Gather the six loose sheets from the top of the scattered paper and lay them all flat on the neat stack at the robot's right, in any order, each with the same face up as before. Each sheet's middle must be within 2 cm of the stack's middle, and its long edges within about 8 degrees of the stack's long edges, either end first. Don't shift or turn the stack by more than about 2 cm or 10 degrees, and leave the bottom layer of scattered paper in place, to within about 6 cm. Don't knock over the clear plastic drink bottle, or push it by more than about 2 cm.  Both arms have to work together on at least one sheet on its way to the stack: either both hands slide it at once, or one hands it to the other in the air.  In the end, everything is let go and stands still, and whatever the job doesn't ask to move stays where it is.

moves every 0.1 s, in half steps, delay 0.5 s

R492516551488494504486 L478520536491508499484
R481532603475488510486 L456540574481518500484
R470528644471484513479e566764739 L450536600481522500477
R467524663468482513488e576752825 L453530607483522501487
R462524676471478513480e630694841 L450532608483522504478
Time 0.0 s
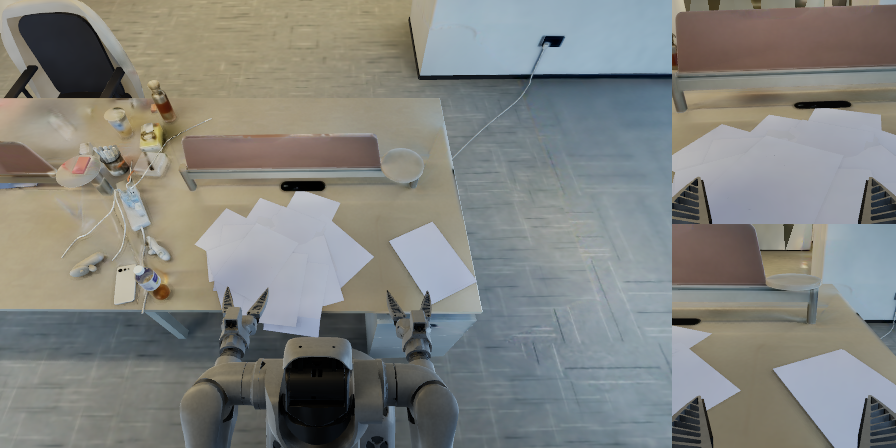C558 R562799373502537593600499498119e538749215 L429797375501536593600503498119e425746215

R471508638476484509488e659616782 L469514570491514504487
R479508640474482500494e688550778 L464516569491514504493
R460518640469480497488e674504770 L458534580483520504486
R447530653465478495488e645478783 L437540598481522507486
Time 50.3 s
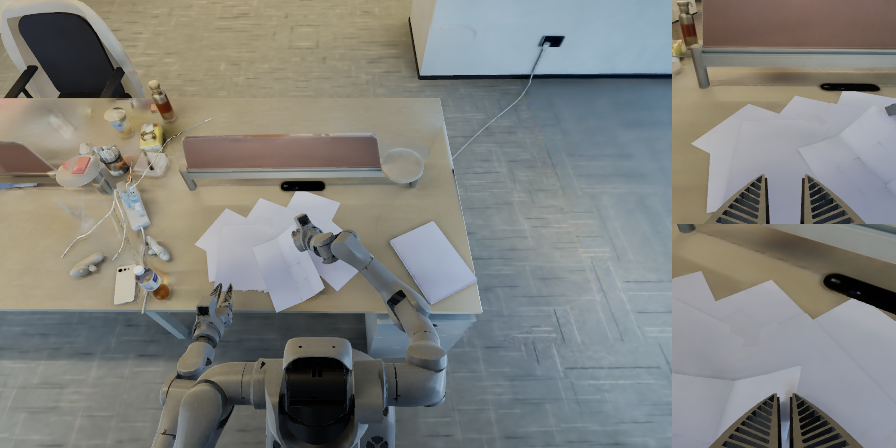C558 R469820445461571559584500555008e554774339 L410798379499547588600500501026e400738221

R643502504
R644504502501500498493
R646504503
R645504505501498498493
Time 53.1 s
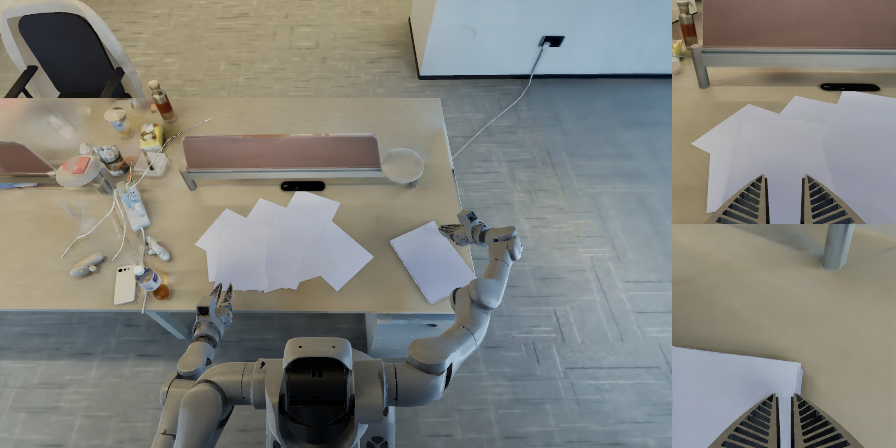C558 R610835456460572557581500558016e589753345 L410798379499547588600500501026e400738221

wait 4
R496470500
R491438499
R460442496501506498500e608522371
R451476477499508497500e590524377
R410494456495506497500e574522381
R377504448493508496500e550518400
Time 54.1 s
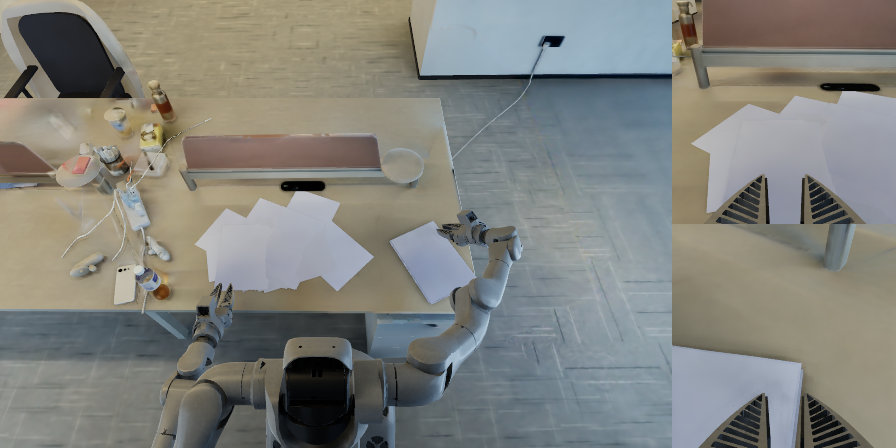C558 R609834456458572556581500559025e592753342 L410798379499547588600500501026e400738221

R361510447494508499500
R360516449494506499500
R365514456494508499500
R362506461496508500500
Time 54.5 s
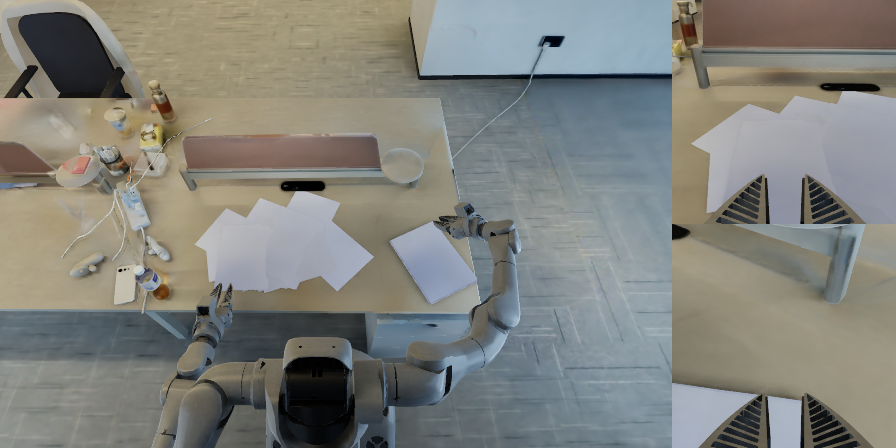C558 R602824459460570560583499556025e602755331 L410798379499547588600500501026e400738221

R356504463497506501500
R355504464499506502500e437568506
R354502466499508502500e419574513
R347508462496508502500
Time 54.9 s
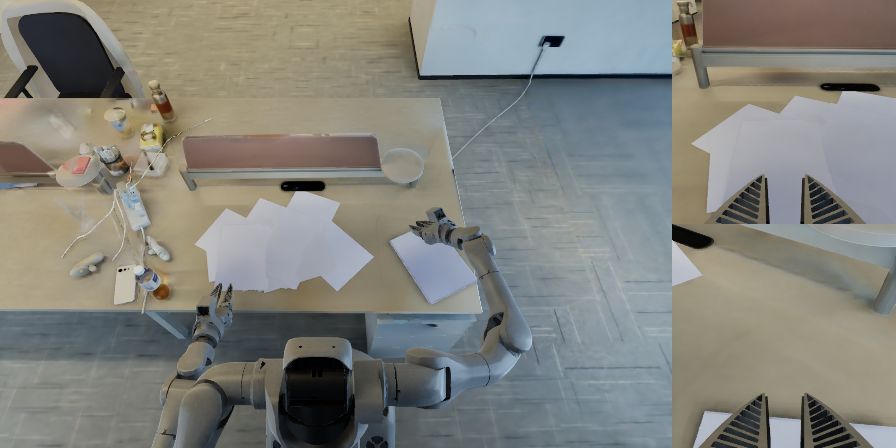C558 R574822452466571562587498550025e606760318 L410798379499547588600500501026e400738221

R348502465498506503500
R350498468498506503500
R350500468498506503500e390544514
R347502469498506503500e392534511
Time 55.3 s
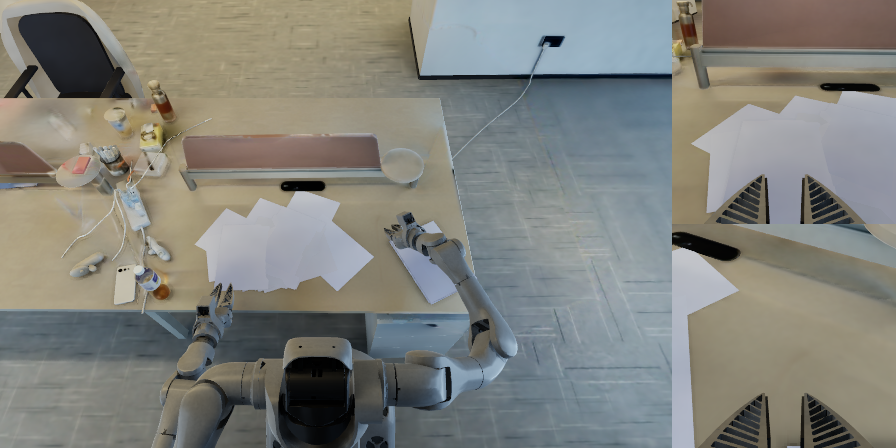C558 R551821447470571564589497545025e598769318 L410798379499547588600500501026e400738221

R357494477501508503500
R355496476501508503500
R352504469500508504500
R357508473500508504500
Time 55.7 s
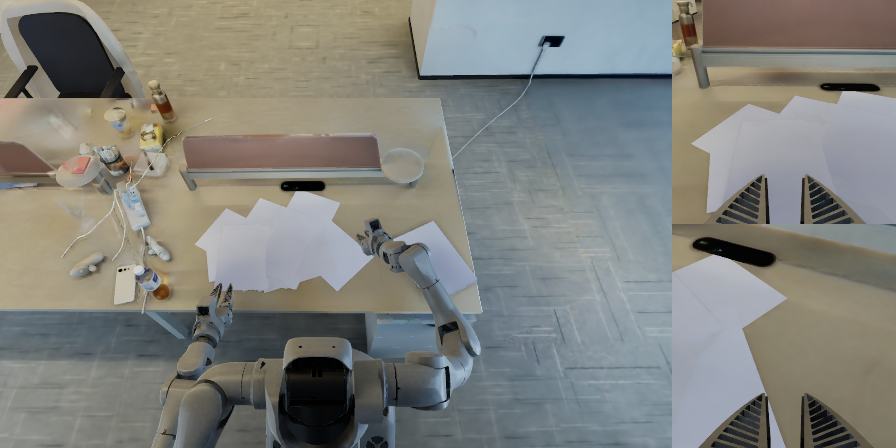C558 R520823440474572564592498539025e575782322 L410798379499547588600500501026e400738221

R361510473499510502500
R361508473499510502500
R351510467498508503500
R354512466498508503500
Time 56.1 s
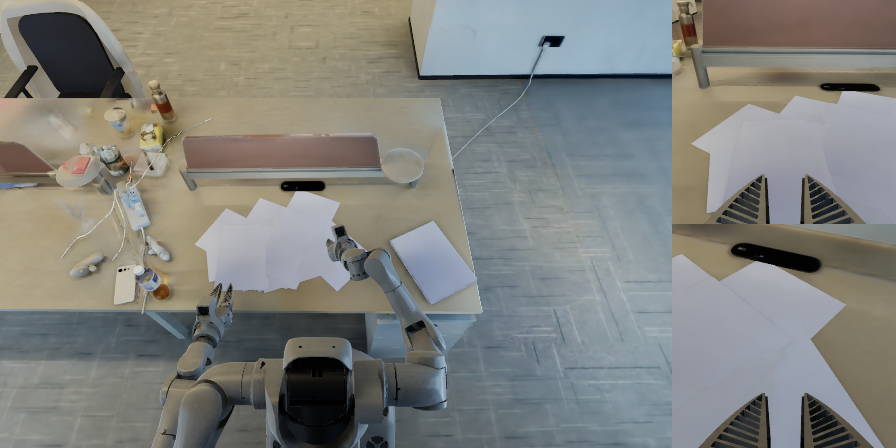C558 R496823437478572566594498534025e555786322 L410798379499547588600500501026e400738221

R357512468498510503500
R357512468496510502500
R357512468496508502500
R411502480
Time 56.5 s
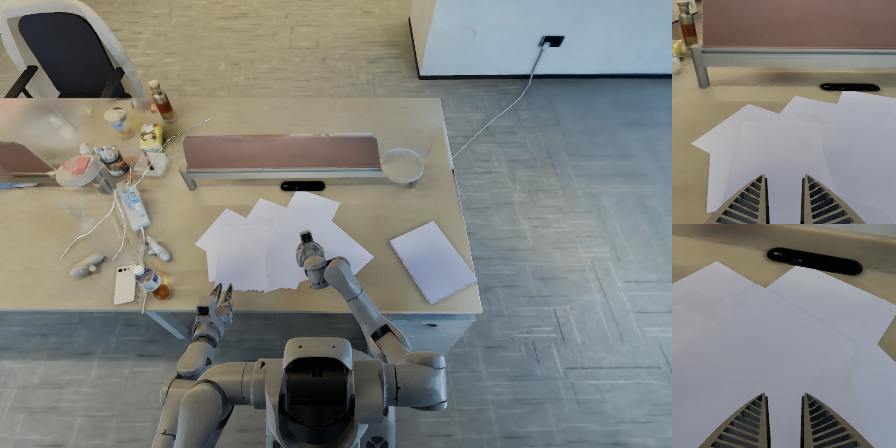C558 R470824433483571568596498527025e530785317 L410798379499547588600500501026e400738221

R475496499
R503498502
R504500500
hold
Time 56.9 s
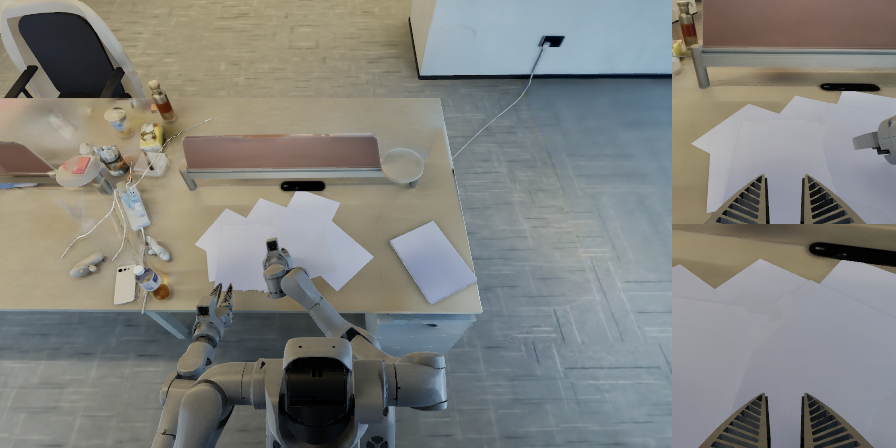C558 R442828427486572568598499521025e511777312 L410798379499547588600500501026e400738221

hold
hold
R496526521500500500500
R494552541
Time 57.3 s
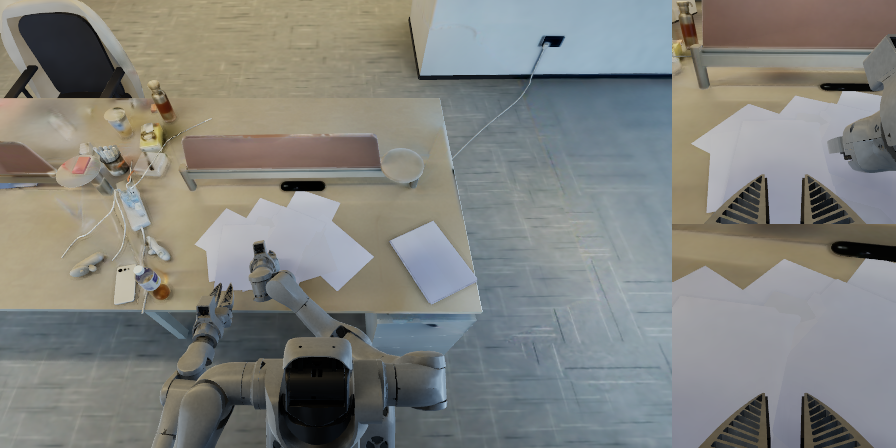C558 R435828426486572568598500521025e506773313 L410798379499547588600500501026e400738221

R494556541
R494546532
R495536516
R495528504
R497516498
R497508498
R497502498500500500475
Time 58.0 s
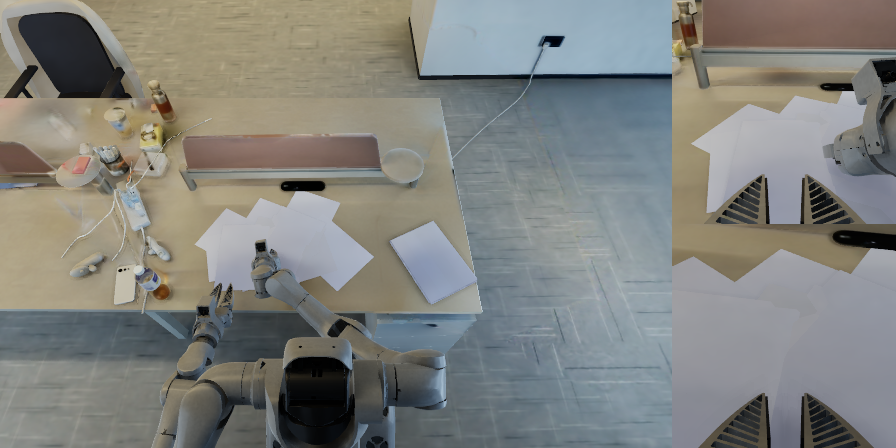C558 R434838433486571569598500520025e506771317 L410798379499547588600500501026e400738221

R497502498500500500475
R497502498500498500491
R496504495499498502493
R498484496497498501493
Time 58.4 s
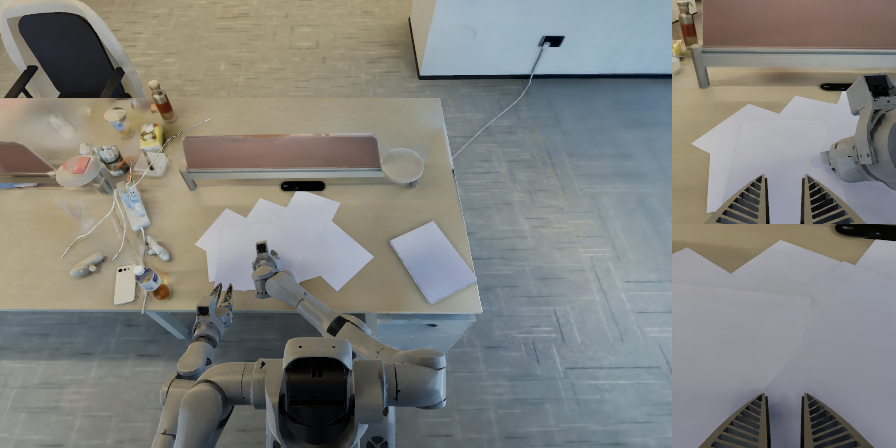C558 R434841433486572569598500520025e506770318 L410798379499547588600500501026e400738221

R499464494498500499493e508502510
R500468500e506502509
R502484508
R502498504
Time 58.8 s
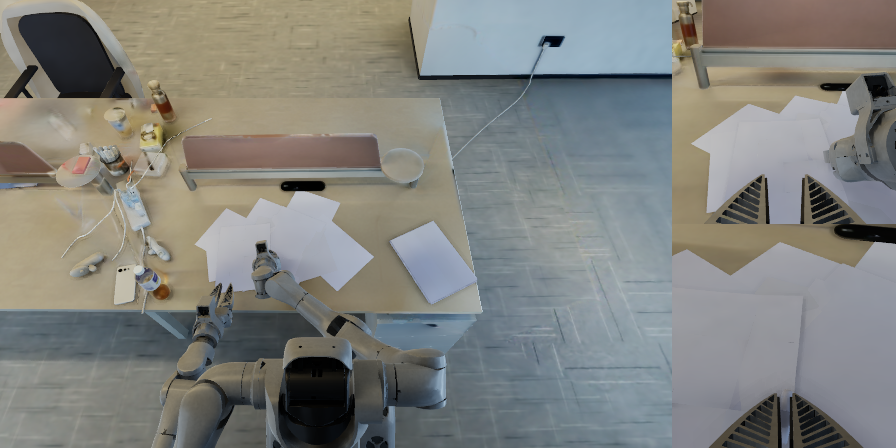C558 R433841434486571569598500520007e506770319 L410798379499547588600500501026e400738221

hold
hold
hold
hold
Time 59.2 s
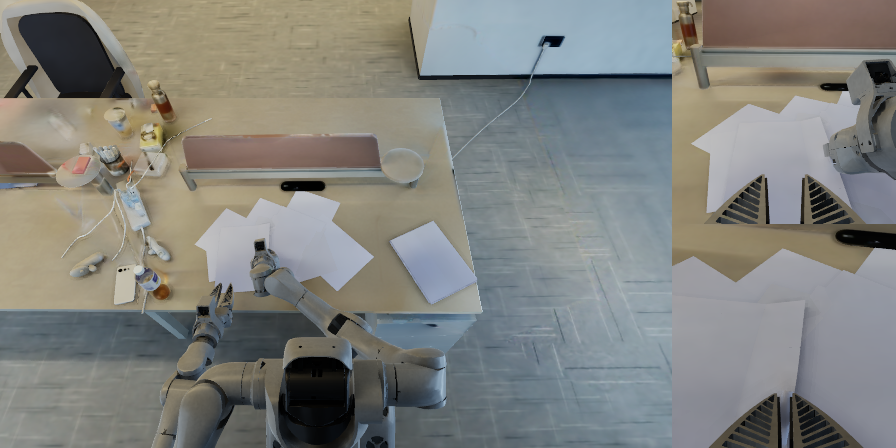C558 R433837433486572568598500520007e507770320 L410798379499547588600500501026e400738221

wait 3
R533480499500498500493
R565460498500494500493
R585456496500494500493
R587458493500494500493
R592464491500494500493e536534475
R600468491498492499493e533530473
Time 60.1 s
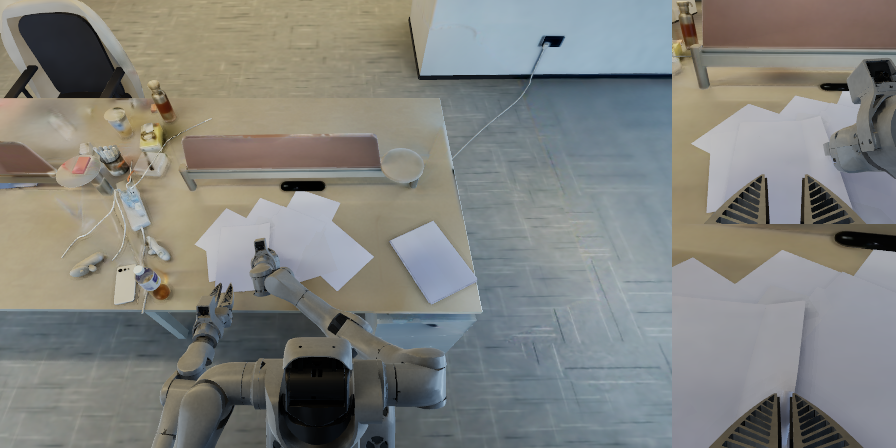C558 R435834433486571569598500521007e509772320 L410798379499547588600500501026e400738221

R607480486497492501493
R611486488499490502493
R622496489500490500493
R631502489499490497493e595530498
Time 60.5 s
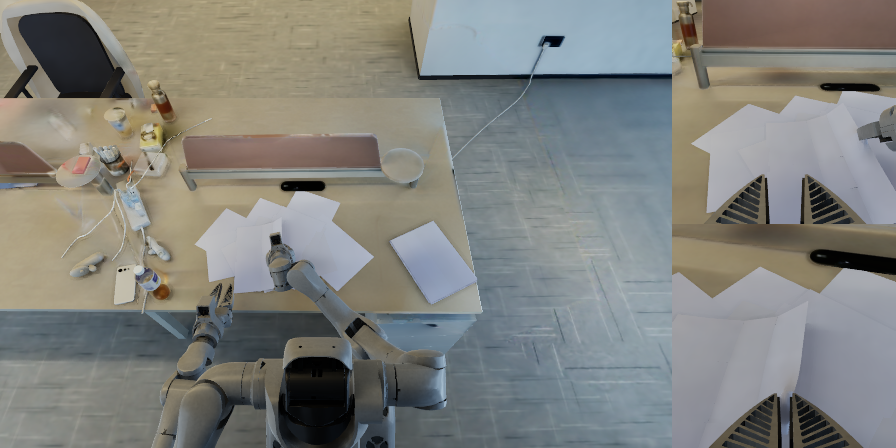C558 R452824434483571568597500525007e519780318 L410798379499547588600500501026e400738221

R634506489499490497493e623524506
R638506494501492498493
R644508495501492498493
R641508493499490497493
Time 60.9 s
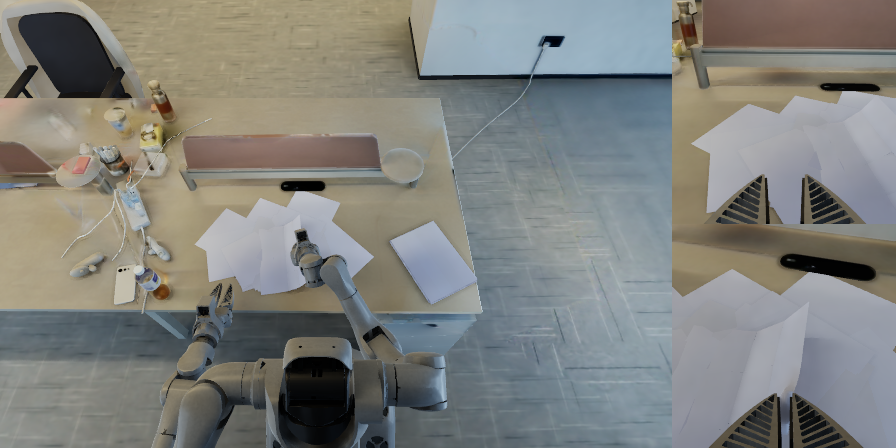C558 R474820432478571567595501531007e531785316 L410798379499547588600500501026e400738221

R639506492499490497493
R639506492499492497493e677450473
R640506490499492497493e678430460
R651504495500492496493
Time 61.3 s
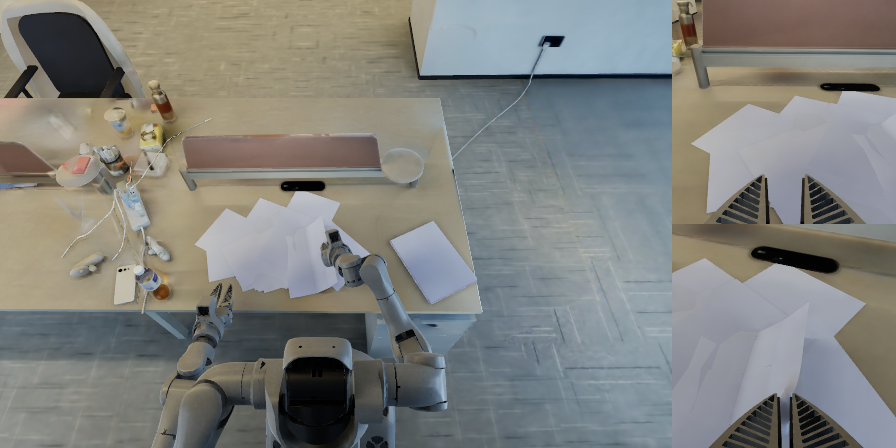C558 R499821431473571565593501537007e556788317 L410798379499547588600500501026e400738221

R647504494502492497493
R645510491500492496494
R642516487498492496494
R642514487498492496494
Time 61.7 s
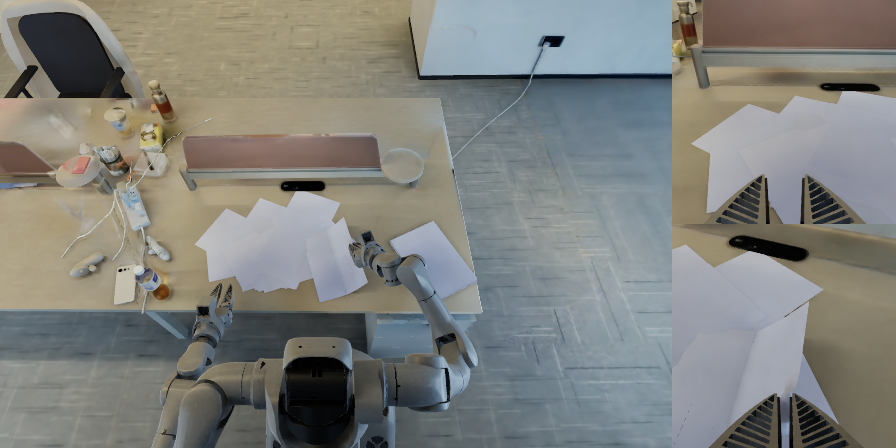C558 R521821430469571563590502543007e581783313 L410798379499547588600500501026e400738221

R639514488499490497494
R638514486499490497494
R638514486497492498494e515476476
R637512488497492498494e503496492
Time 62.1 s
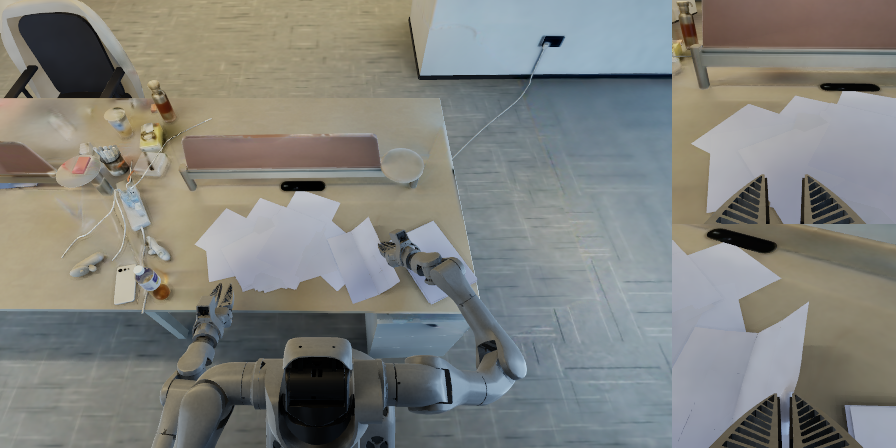C558 R552820429465571561587501549007e607766303 L410798379499547588600500501026e400738221

R624516494499492502494
R620518504500494500494
R607522521
R596518538e470534564
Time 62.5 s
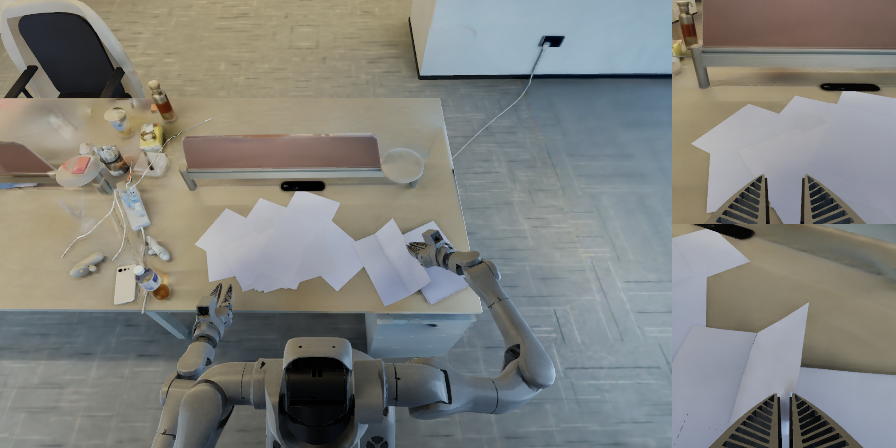C558 R576821429462571559584499554007e615755296 L410798379499547588600500501026e400738221

R578520548e460540579
R564530549504500505494
R546518543505498503494
R531500541505500503494
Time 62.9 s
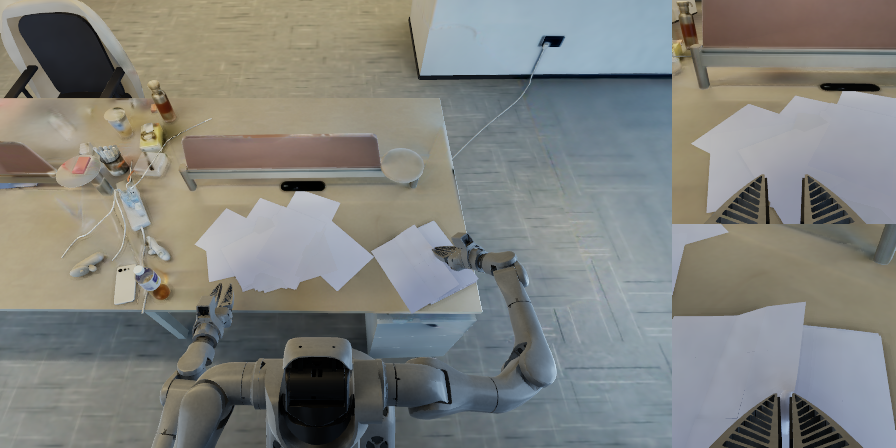C558 R600827426459573555581501559007e615755299 L410798379499547588600500501026e400738221

R511496523
R500494514
R495498504502498501521
R496502500500498500521
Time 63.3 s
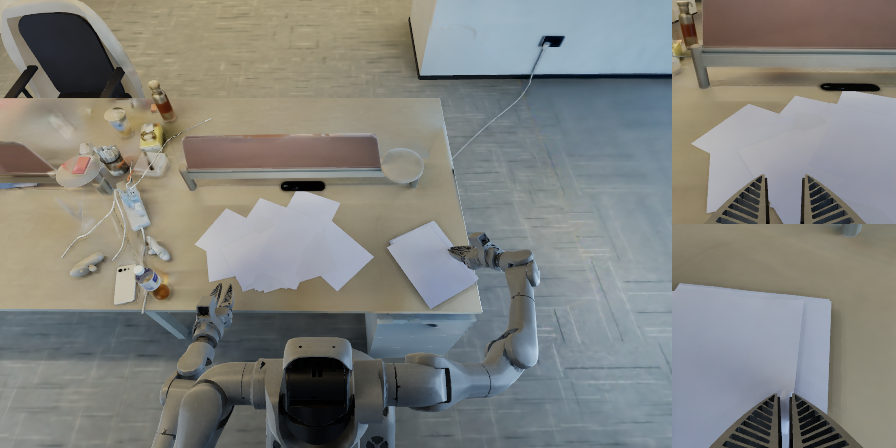C558 R618835433459573555581500559007e608761313 L410798379499547588600500501026e400738221

R496502500500498500518
R496502500
hold
hold
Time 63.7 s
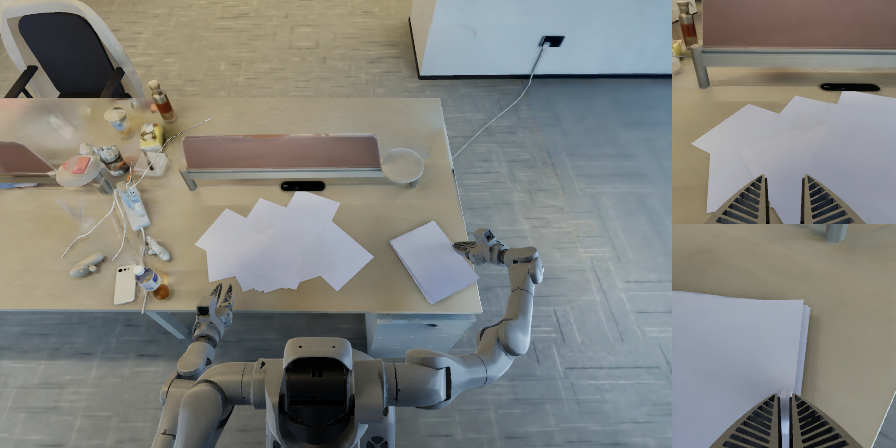C558 R620834436459572557581500559009e605761320 L410798379499547588600500501026e400738221

hold
hold
hold
hold
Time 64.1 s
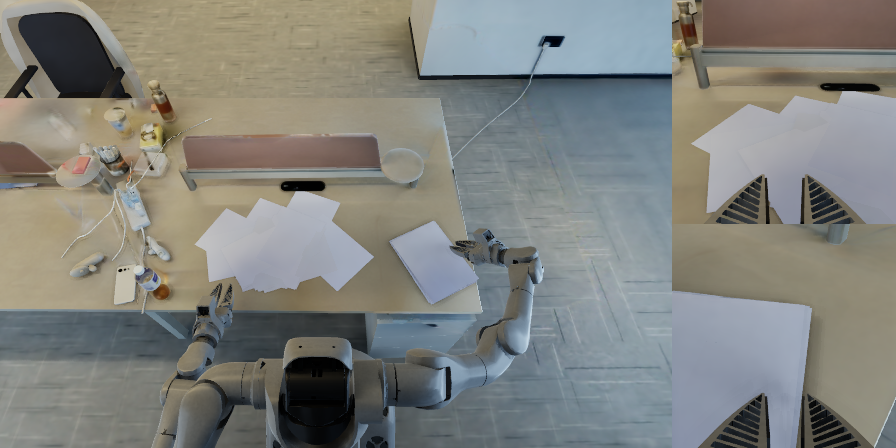C558 R620834436459571556581500559026e605761320 L410798379499547588600500501026e400738221

hold
R501476498
R499452497
R504432482502514501510
R510432464502524501510
R511462429496530500518
R509476421496534500514
R504486411493536500520
R501488404493538503514e490530388
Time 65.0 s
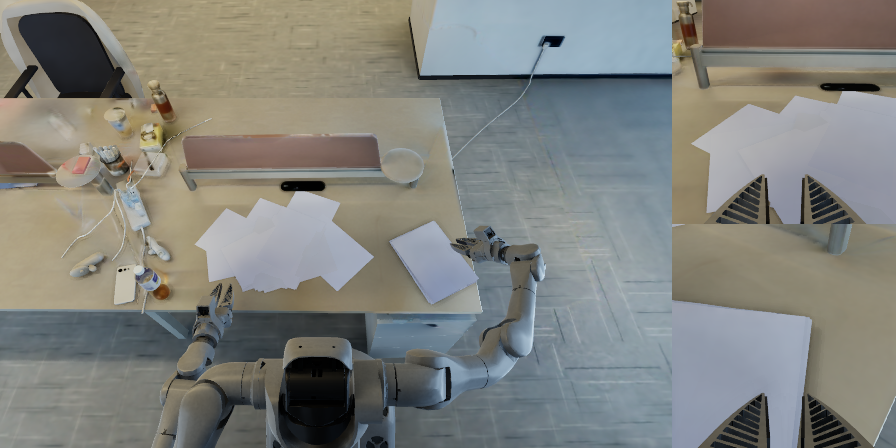C558 R620826437459570559582499558028e608759316 L410798379499547588600500501026e400738221

R492518422492524502508e483536428
R489538453491508504500
R497514489
hold
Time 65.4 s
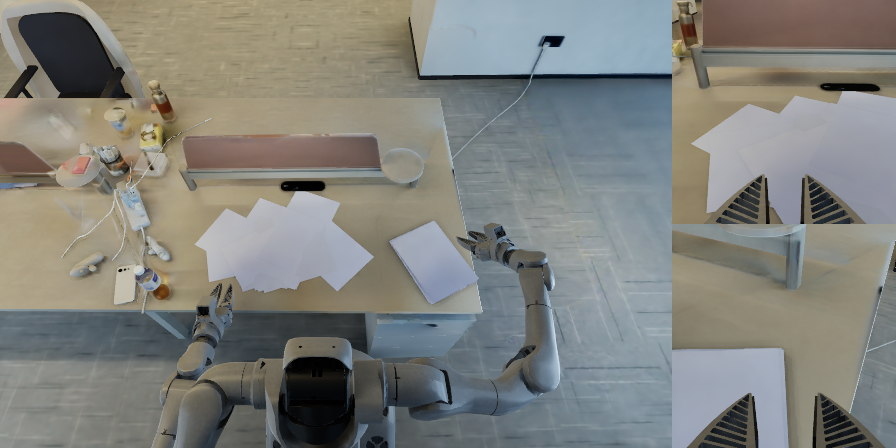C558 R624807431474565571593498536051e615754294 L410798379499547588600500501026e400738221

hold
hold
hold
hold
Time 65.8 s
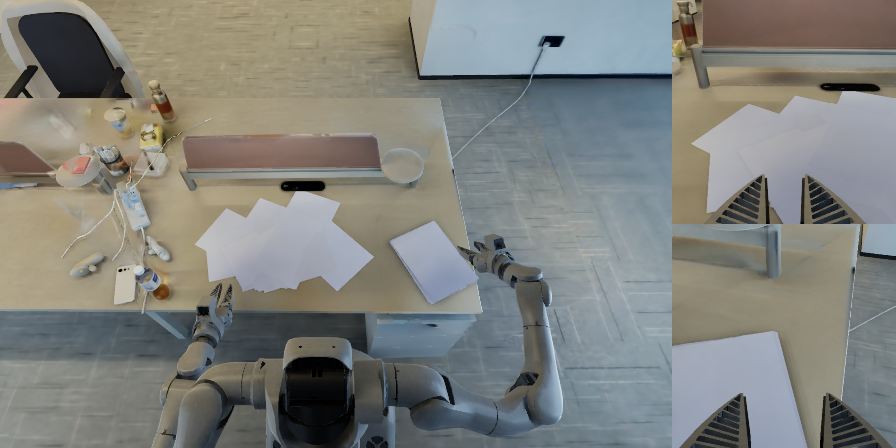C558 R623809422481567571597500526058e614757283 L410798379499547588600500501026e400738221

hold
hold
hold
hold
hold
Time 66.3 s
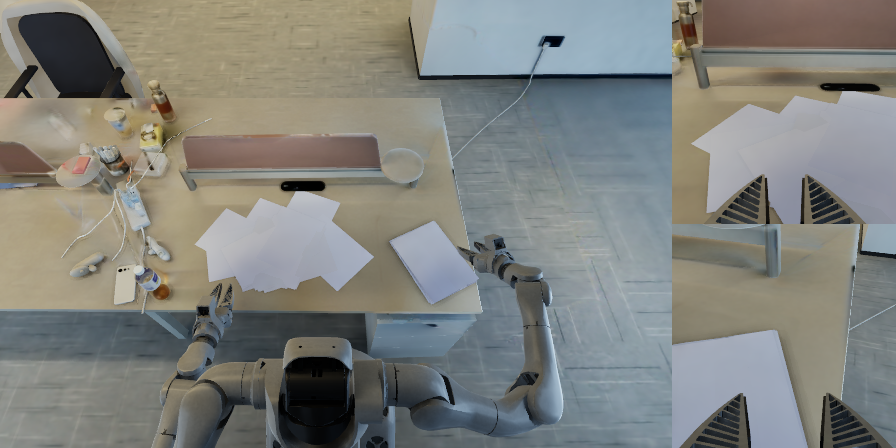C558 R623809422481568571597500526058e615757283 L410798379499547588600500501026e400738221

hold
hold
hold
hold
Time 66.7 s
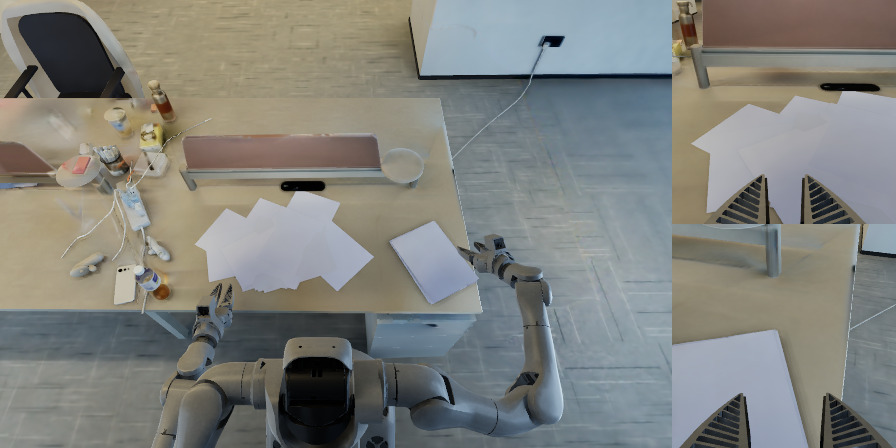C558 R623809422481568571597500526058e615757283 L410798379499547588600500501026e400738221

hold
hold
hold
